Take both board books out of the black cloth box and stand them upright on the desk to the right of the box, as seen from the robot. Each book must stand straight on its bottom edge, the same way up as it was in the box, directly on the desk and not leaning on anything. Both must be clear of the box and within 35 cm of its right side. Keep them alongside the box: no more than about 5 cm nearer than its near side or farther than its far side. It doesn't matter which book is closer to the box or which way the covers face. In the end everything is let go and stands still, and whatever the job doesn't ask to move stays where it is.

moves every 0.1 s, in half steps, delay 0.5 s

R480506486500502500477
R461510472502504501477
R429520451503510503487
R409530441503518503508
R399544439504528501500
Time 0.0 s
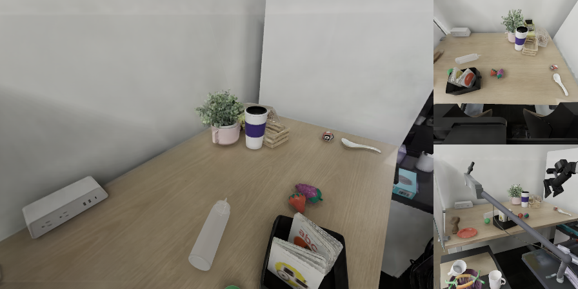C532 R610558326444568548565500576073

R399552444504538501500
R400544448507544505500
R398530454510546508500
R396520453512546513500
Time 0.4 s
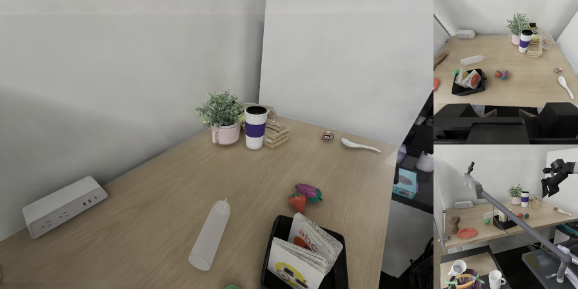C532 R602557320442566548563500577051

R397522451512544513500
R402528449511540511500
R410534450509538505500
R433534461508532501500
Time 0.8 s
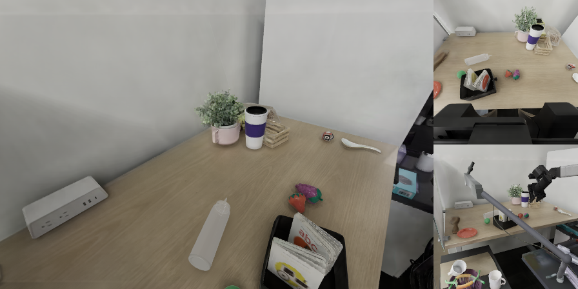C532 R585566306447567553570498572049

R457532473507526498500
R490526492507518494500
R507520505505512491500
R513518510504508491500
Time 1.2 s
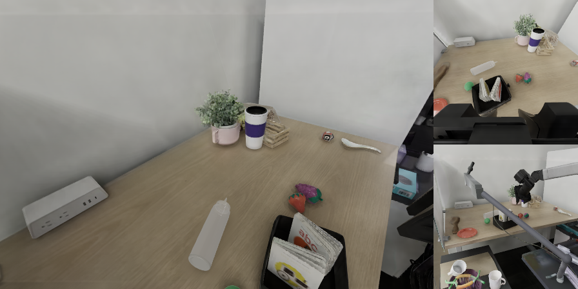C532 R565568295451560563580501561049

R512520507504506491500
R510520506504504491500
R509520505504504491500
R507520505503504493500
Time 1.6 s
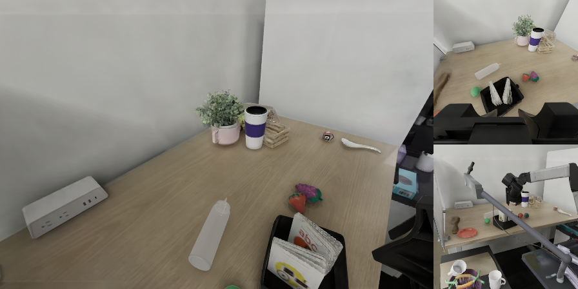C532 R555570289455558569585503553049

R506516502502502494500
R504508501
hold
hold
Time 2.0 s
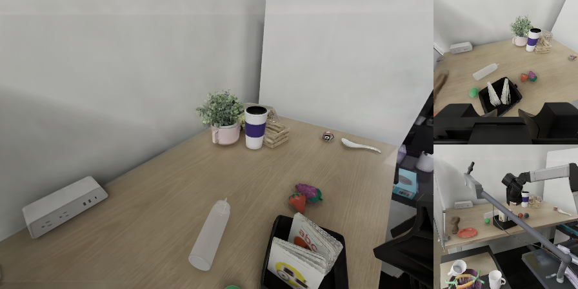C532 R556570289457558570586501551049

hold
R490508515
R477514532
R458528552498502499500
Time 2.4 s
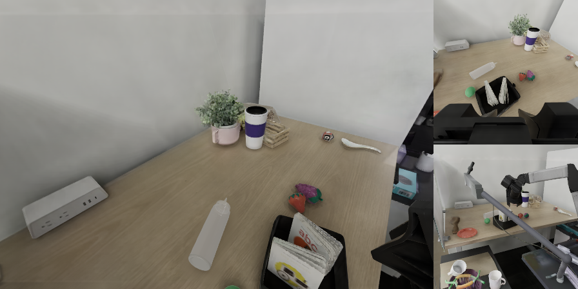C532 R557572290460558571587498550049

R441536574
R431544583496504500500
R430548580495500502500
R438556562494498504500
R446564546494494504500
R458558526496492505500
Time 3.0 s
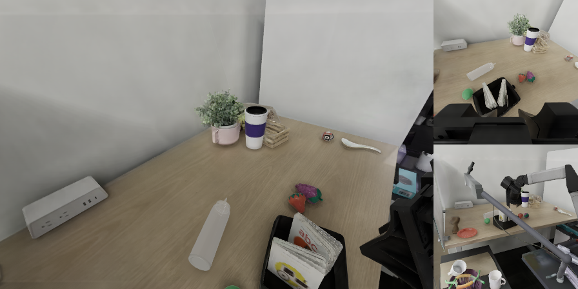C532 R554575294462558572587497548049

R466548515495492507500
R483546511496494499500
R495540509495494496500
R496524505496496499500
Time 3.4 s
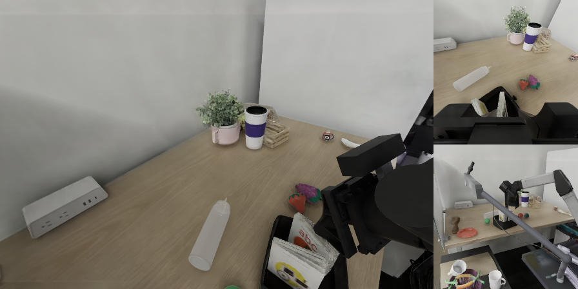C532 R547585308467559573590495544049

R496512500
R496510500
R497512501
R499510502
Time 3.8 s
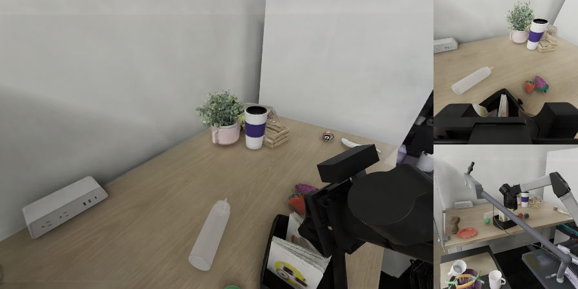C532 R543590310464559573589498545049

R499506502
hold
hold
hold
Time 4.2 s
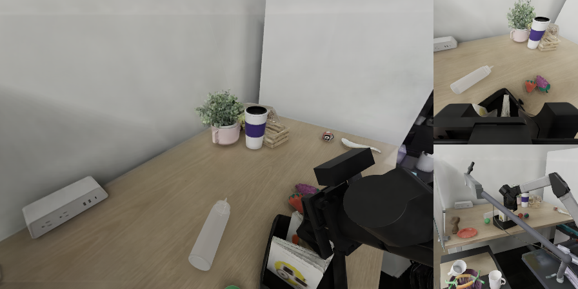C532 R542591310464559572589498546049

hold
hold
R502500501501500498460
R502500501501500498460
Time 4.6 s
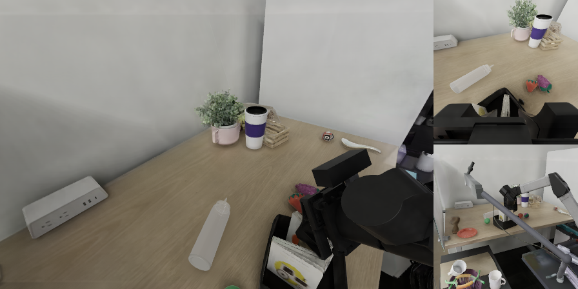C532 R542592311463560571588499547049

R502500501501500498464
R502500501500500500485
R502500501501500498490
R502500501501500498490
R502500501500500500490
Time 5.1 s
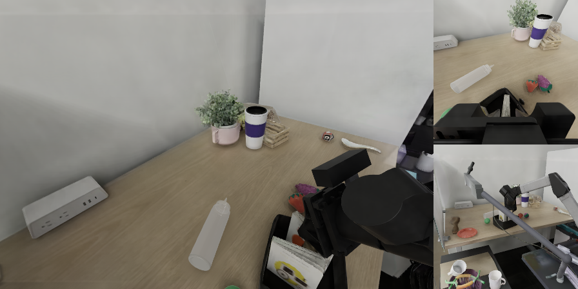C532 R542592311463560571588499547026

R504480500501500503490
R505460498502500505490
R511422494503500510490
R516386493504500517490
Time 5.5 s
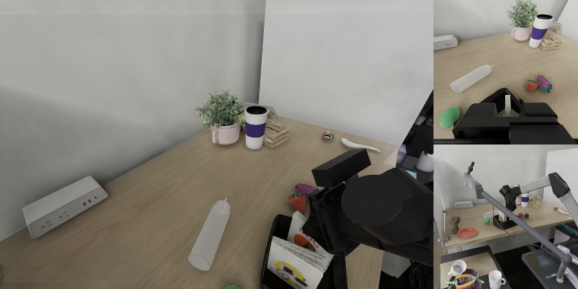C532 R542592311463560571588499547011

R522348493506500524490
R524318494507500531490
R547342516509502527490
R572380536507502520490
R577434545506502511490
R564462551506502507490
R529470531505500508490
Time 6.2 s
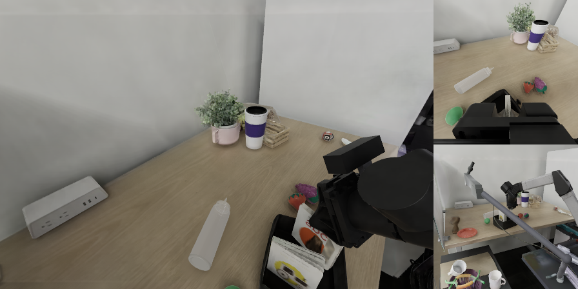C532 R544583310461558571588501547011

R503466508504496512490
R489456496502496516490
R489454496502498518490
R490452494502498516490
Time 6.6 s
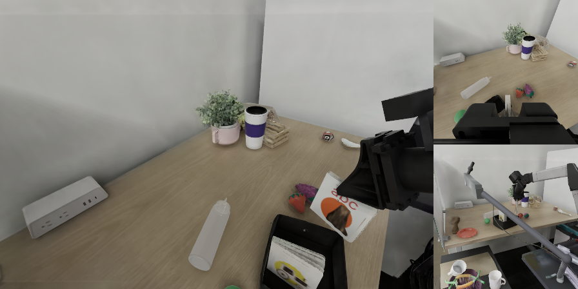C532 R555569315459554573588505546011

R491454495502498516490
R493458495501498513490
R494468498502498511490
R496484499
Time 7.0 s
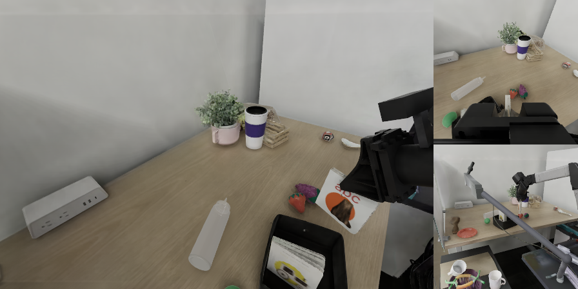C532 R558571318460555574589502546011

R497500497
R501510498
R501512498
R501512498
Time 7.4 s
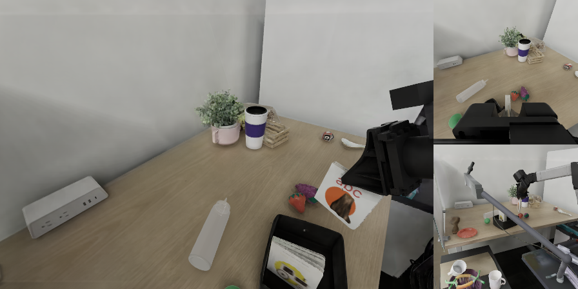C532 R558566318457552574588507546011

R501512498
R501510498
R501508498
R501508498
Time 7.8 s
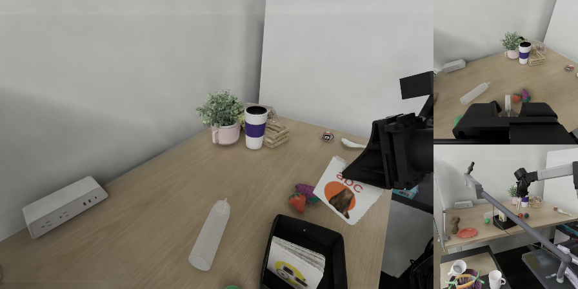C532 R557563318455550574588509547011

R500506500
R500506500
R500506500
R500504500
R502504501
R500504500
R500504500
R500504500
R516504519
R531504536501498496490
R559502564501492496490
R580484591504488501490
R590456610507484509490
R583438613511478515490
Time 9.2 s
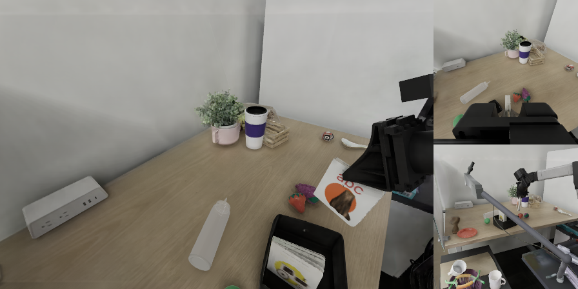C532 R557564318455550574588509547011

R573438605514470514490
R569450600515466510490
R569460598514462508490
R572464597513460505490
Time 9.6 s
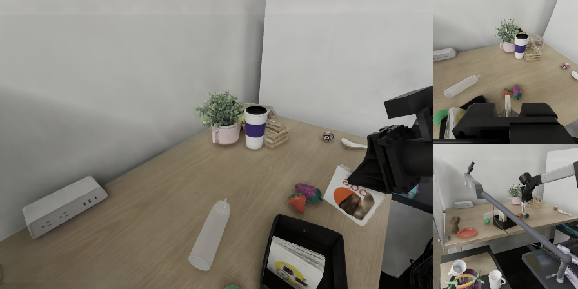C532 R568573327459557571587501549011

R573470595514460503490
R572476592514460503490
R559510581508462501490
R546544574503464497490
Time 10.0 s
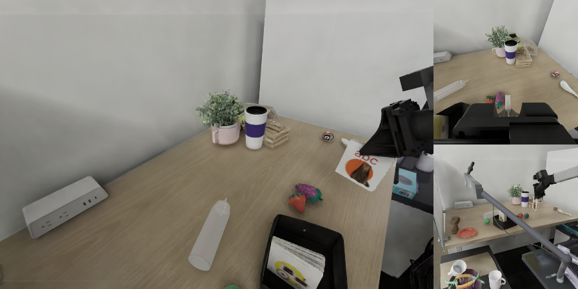C532 R584569345452554569583502556011

R518588552496470494490
R500614532490474492490
R487594516493482495490
R487570512498488499490
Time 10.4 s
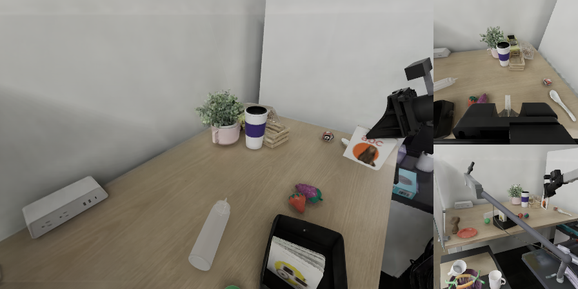C532 R600569363445554564576500565011

R489536513504492501490
R490514515509496505490
R492504514509498505490
R493504512509498505490
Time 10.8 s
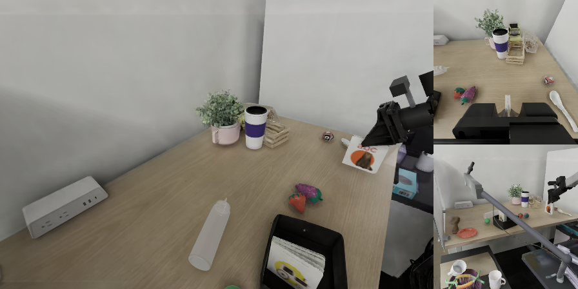C532 R605585371442561554568501573011

R496502511507498505490
R496500509505498504490
R499500508
R500500506
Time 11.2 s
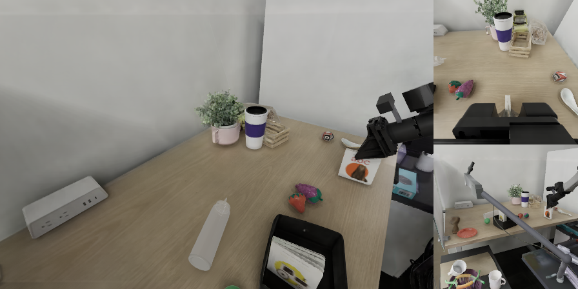C532 R604594371441563550566502575011

R500500506
R498500506
R499500504
hold
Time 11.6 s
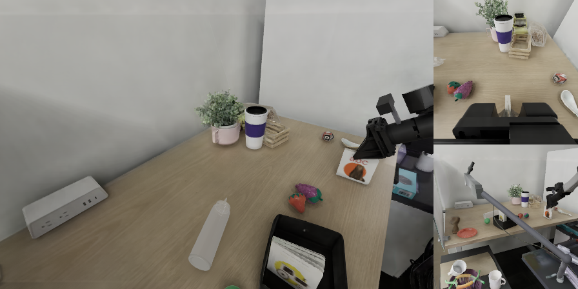C532 R604595371440562551565501576011

hold
hold
hold
R502500501500502500539
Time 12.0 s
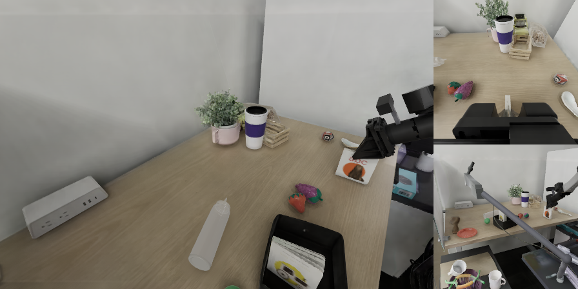C532 R603595371439561551565501576011

R500500500500500500539
R500500500500500500534
R501502498498500499513
R503504497
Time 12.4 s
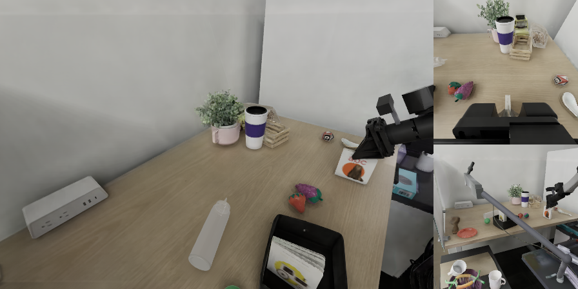C532 R603595371439560551564501576011

R501504496
R503504497
R503504497
R503504497
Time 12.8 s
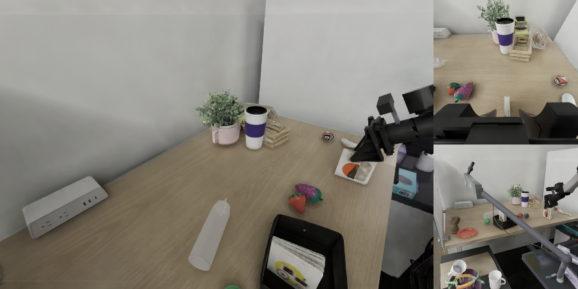C532 R603594372438559551564501577052

R501504496
R503504497
R503504497
R503502499
hold
R509480493500500500506
R516458487500500500506
R528420472
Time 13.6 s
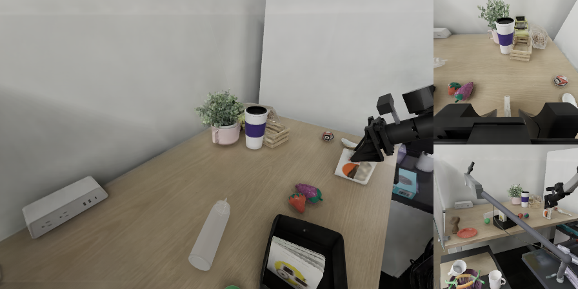C532 R603594372438560551564501577050

R538380463
R515366439507498503500
R491376419507496503500
R455418399
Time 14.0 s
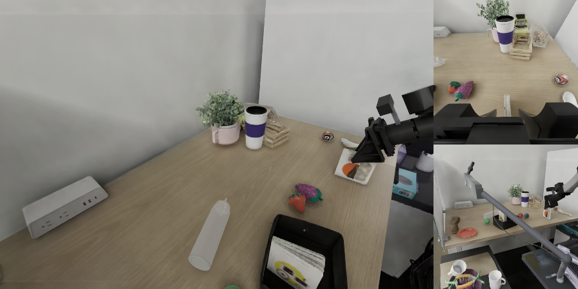C532 R604595371439561550564502576053

R431454385499496497500
R421480383
R427496390495502496500
R434496399497506497500
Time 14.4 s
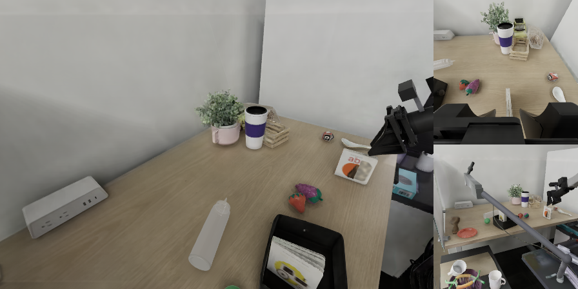C532 R609582365439561550565502576056

R432488403501508498500
R430482404502508501500
R425480405504508501500
R421478409503510503500
